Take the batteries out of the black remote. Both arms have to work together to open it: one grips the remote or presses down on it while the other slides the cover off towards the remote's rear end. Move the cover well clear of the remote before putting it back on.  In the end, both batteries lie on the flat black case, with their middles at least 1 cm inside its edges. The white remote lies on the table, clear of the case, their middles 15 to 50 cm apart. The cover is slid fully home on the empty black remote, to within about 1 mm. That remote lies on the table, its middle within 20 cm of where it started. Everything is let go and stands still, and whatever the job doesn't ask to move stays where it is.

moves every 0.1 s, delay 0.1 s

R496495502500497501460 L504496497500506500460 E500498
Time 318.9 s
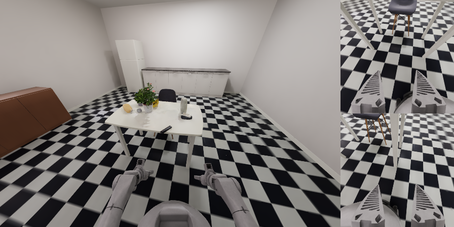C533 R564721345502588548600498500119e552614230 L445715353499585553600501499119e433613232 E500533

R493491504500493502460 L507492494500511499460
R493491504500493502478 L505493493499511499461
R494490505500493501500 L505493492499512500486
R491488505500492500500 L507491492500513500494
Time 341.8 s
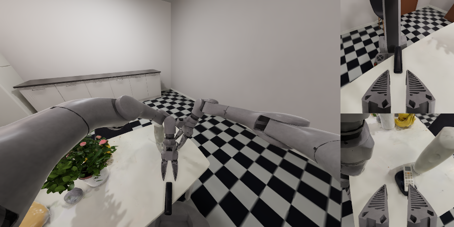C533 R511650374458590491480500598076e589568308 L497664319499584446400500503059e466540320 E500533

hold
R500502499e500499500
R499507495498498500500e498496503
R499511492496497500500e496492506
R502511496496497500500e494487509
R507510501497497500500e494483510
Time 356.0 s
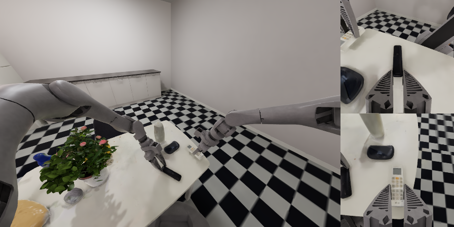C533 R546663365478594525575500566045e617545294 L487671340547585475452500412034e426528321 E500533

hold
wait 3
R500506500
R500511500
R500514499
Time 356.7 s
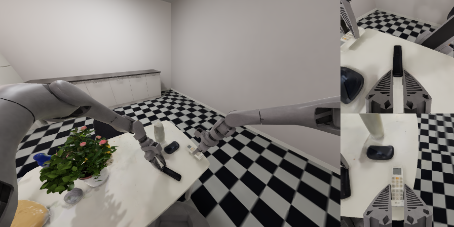C533 R545665366477594526575500566045e616545294 L487671340547585475452500412034e426528321 E500533

R501514498
R501510498
R501506498
R501505498
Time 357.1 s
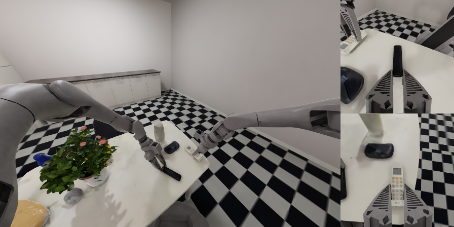C533 R545668366477594526575500566045e616547295 L487671340547585475452500412034e426528321 E500533

R501506498
R501507498
R501505499499500500523
R501503498499500500523
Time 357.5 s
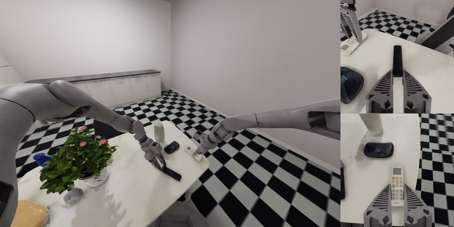C533 R545670366477594526575500566051e615548295 L487671340547585475452500412034e426528321 E500533

R501502499500500500516
R501502498
R501502497
R502502497
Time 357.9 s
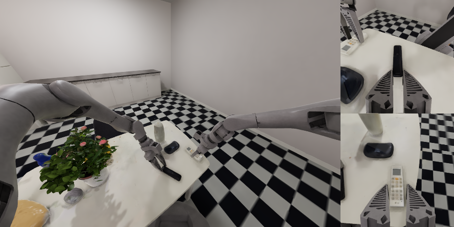C533 R545670366477594526575500566066e616548295 L487671340547585475452500412034e426528321 E500533

R501501499
R501495499
R501488499
R501490500
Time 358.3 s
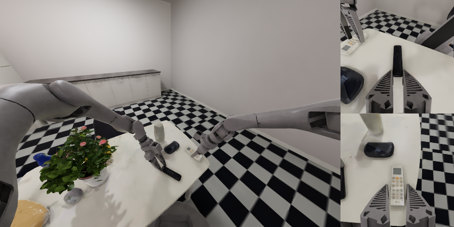C533 R546668365477594526575500566066e616547294 L487671340547585475452500412034e426528321 E500533

R500489501
R500486500
R500484501
R499490501500500500492
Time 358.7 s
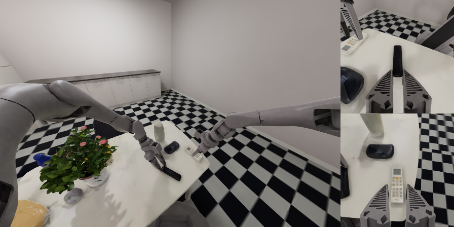C533 R546664365477594526575500566066e617545294 L487671340547585475452500412034e426528321 E500533

R499495501500500500492
R499497500499500500488
R499498500499500500493
R499498501
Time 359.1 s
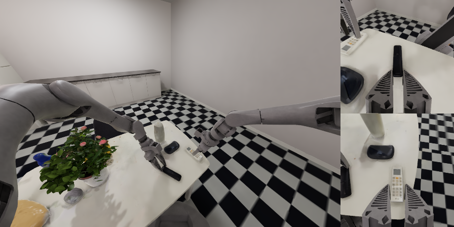C533 R546664365477594525575500567050e617545294 L487671340547585475452500412034e426528321 E500533

hold
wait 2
R500498500
R500496500
R500497500
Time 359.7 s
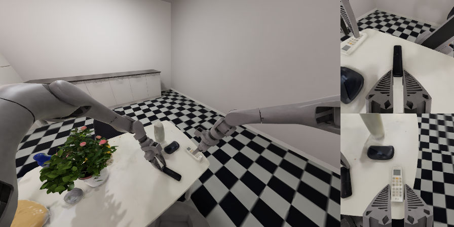C533 R546663365477594525575500566050e617544294 L487671340547585475452500412034e426528321 E500533

hold
hold
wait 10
R495501498e497500504
R482503490497498497500e488500515
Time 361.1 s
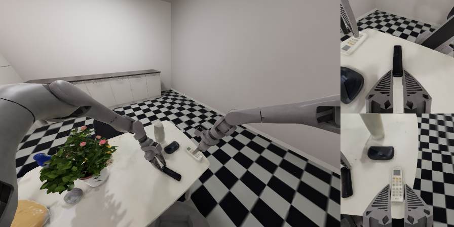C533 R545662365477594525575501566050e615544297 L487671340547585475452500412034e426528321 E500533

R465506479495494494500e474500529
R453509466493490492500e461501538
R446510453491488490500e451502541
R444507444491485488500e442503540
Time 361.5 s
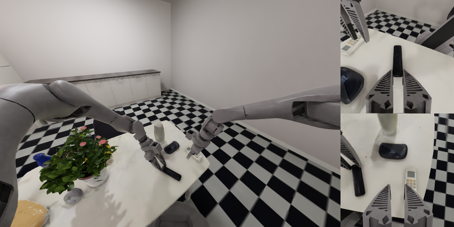C533 R528664352485598513568500573050e603544307 L487671340547584475452500412034e426528321 E500533

R449505438491483488500e439504534
R457502440492484490500e443504525
R469500451495486492500e454504516
R481500469497491495500e470503509
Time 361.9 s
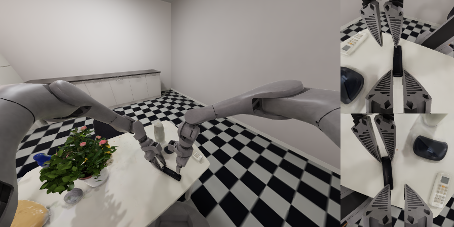C533 R512664330498600501552500586050e584544318 L487671340547584475452500412034e426528321 E500533

R492501486499496498500e486502504
R498502498
R499502499
hold
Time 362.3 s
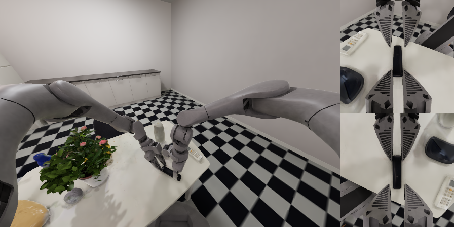C533 R510664326500600500548500587050e579545319 L487671340547584475452500412034e426528321 E500533

hold
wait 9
R500503501
R500505501
R500506501
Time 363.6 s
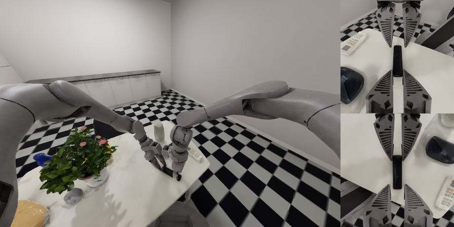C533 R509665326500600500549500587050e579545319 L487671340547584475452500412034e426528321 E500533

R500506500
R500505500
R500504500
R500504501
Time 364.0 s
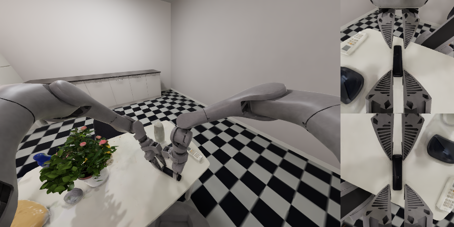C533 R510667326500600500549500587050e578547319 L487671340547584475452500412034e426528321 E500533

R500504501
R499504500
R499503500
R500502501
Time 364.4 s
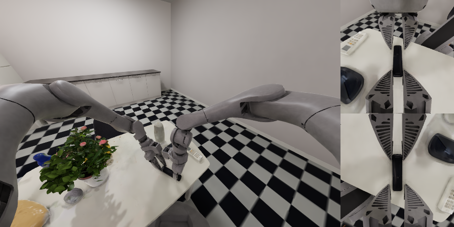C533 R509668326500600500549500587050e578548319 L487671340547584475452500412034e426528321 E500533

R500502501
R500503500
R500503500
R500503501
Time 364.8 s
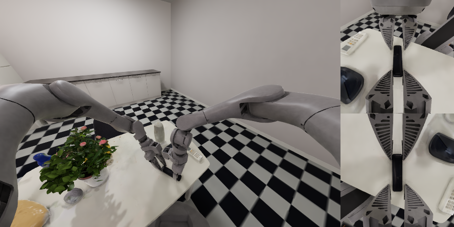C533 R510669326500600500549500587050e578548319 L487671340547584475452500412034e426528321 E500533

R500503501
R500503500
hold
R499501501
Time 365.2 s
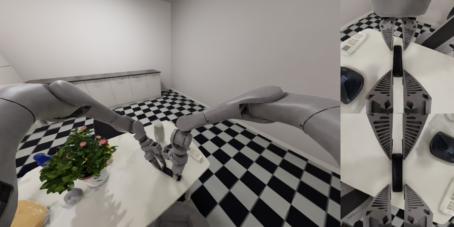C533 R510670326500600500549500587050e578549319 L487671340547584475452500412034e426528321 E500533

R499502501
R500502501
R500502500
R500501500500500500495
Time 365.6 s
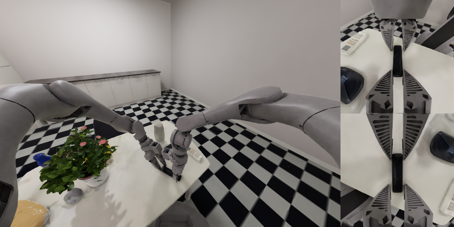C533 R509671326500600500549500587050e578549319 L487671340547584475452500412034e426528321 E500533

R500501501500500500495
R500500501500500500492
R500500500500500500492
R500500500500500500492
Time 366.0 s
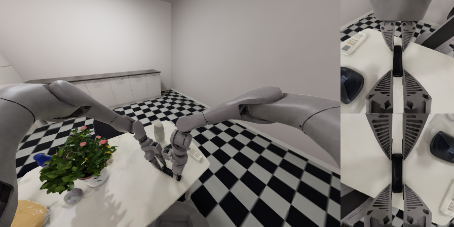C533 R509671327500600500549500587038e578549319 L487671340547584475452500412034e426528321 E500533

R500500500500500500492
R500500500500500500492
R500500500500500500492
R500500500500500500495
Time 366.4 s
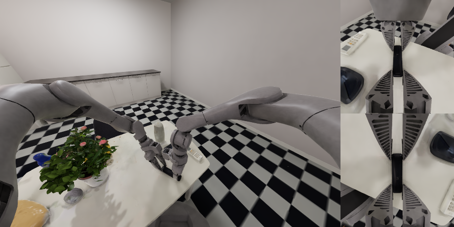C533 R509671327500600500549500587034e578549319 L487671340547584475452500412034e426528321 E500533

R500500500500500500495
R500500500500500500506
hold
hold
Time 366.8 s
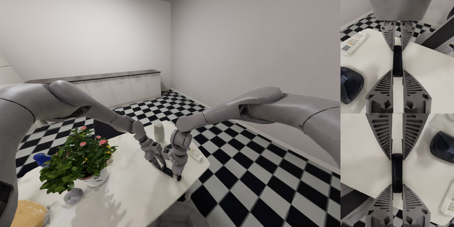C533 R509671327500600500549500587034e578549319 L487671340547584475452500412034e426528321 E500533

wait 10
R501500499
R502499499
R502499499
R503499498
R503499498
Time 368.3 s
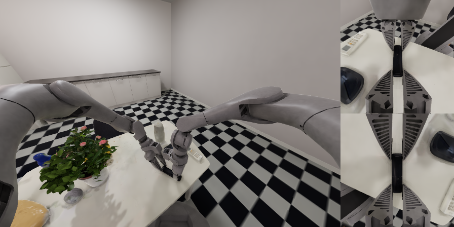C533 R510671326500600500549500587034e578549319 L487671340547584474452500412034e426528321 E500533

R503499498
R504500498
R505499498
R505499499
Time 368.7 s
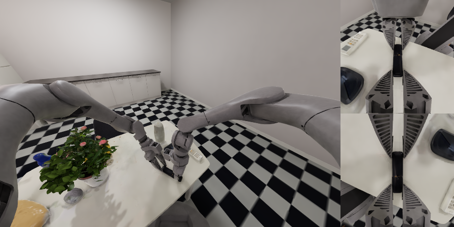C533 R511671325500600500549500587034e580549318 L487671340547584474452500412034e426528321 E500533

R506499499
R505497499
R503496500
R501491501
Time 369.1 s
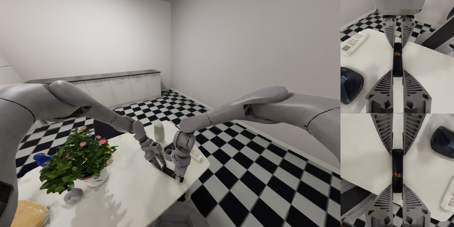C533 R513670324500600500548500587034e582548318 L487671340547584474452500412034e426528321 E500533

R501486500
R500484501
R499486501
R500492500
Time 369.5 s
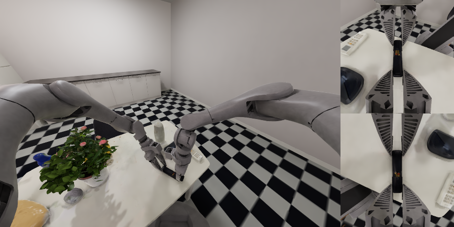C533 R513666325500600500549500587034e582546318 L487671340547584474452500412034e426528321 E500533

R500496500
R500498500
R500498500
R500498499
R500498500
hold
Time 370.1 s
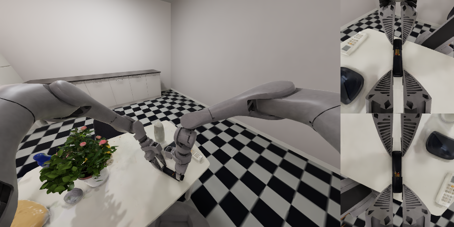C533 R513665325500600500549500587034e582545318 L487671340547584474452500412034e426528321 E500533

hold
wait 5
R502501502e499497501
R509503508e501490501
R519505519e504482501
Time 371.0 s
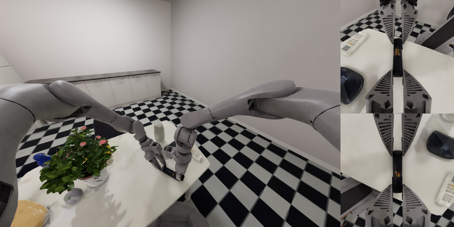C533 R514665324500600499549501587034e583543318 L487671340547584474452500412034e426528321 E500533

R525503530e506474500
R530500535e508469499
R533496537e508468498
R532493535e508469497
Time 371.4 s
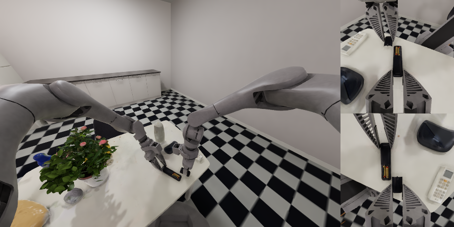C533 R528667334500600498549502587034e586533318 L487671340547584474452500412034e426528321 E500533

R527492529e506475496
R517493521e504484497
R507496512e501493499
R502499507
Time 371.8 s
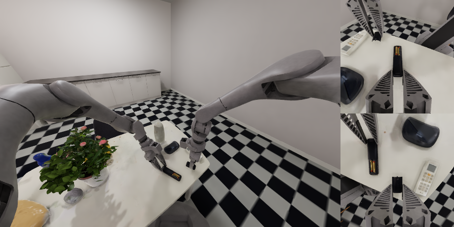C533 R535664340500600499549501587034e588525317 L487671340547584474452500412034e426528321 E500533

R501501504
R501502503
R501501503
R501501503
R501501503
R501501502
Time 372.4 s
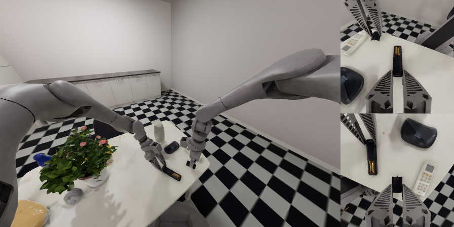C533 R535664341500600500549500587034e589525317 L487671340547584474452500412034e426528321 E500533

hold
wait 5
R500506500
R500511500
R500514498
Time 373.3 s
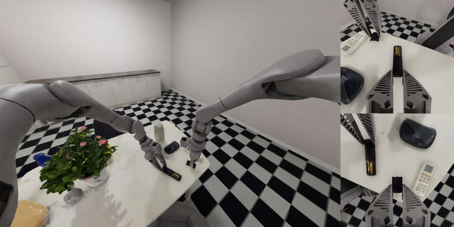C533 R536666342500600500549500587034e588526317 L487671340547584474452500412034e426528321 E500533

R500513497
R500511497
R500509498
R500508499
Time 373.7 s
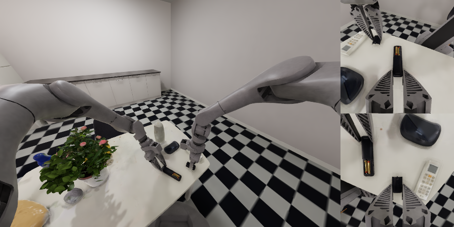C533 R536670342500600500549500587034e588529317 L487671340547584474452500412034e426528321 E500533

R500506498
R499504498
R499503498499500500514
R500502499499500500512
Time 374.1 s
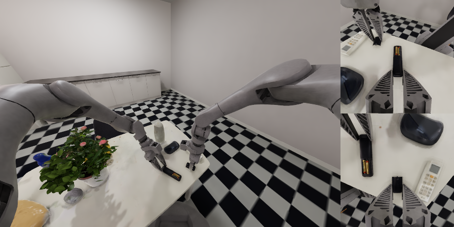C533 R535672342500600500549500587038e587530317 L487671340547584474452500412034e426528321 E500533

R500501498500500500508
R500500497
R499500496
R499500498
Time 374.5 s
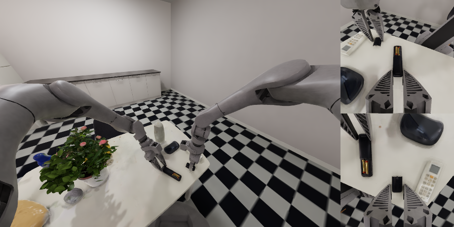C533 R536672342500600501548499587045e587530317 L487671340547584474452500412034e426528321 E500533

R499494498
R500488498
R500486500
R500485501500500499495
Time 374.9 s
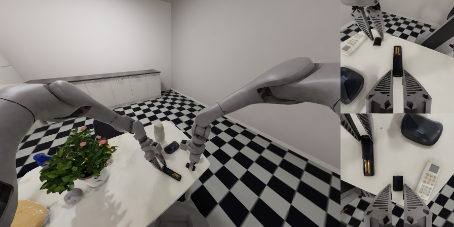C533 R535669341500600500549500587045e588528317 L487671340547584474452500412034e426528321 E500533

R500484501500499499495
R500489501500499500492
R500495501500500500492
R501498501500500500492
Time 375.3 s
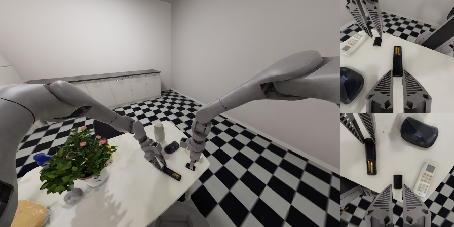C533 R535666341500600499549501587033e588525317 L487671340547584474452500412034e426528321 E500533

R500498501500500500492
R500498502500500500494
R501498502
R501498502
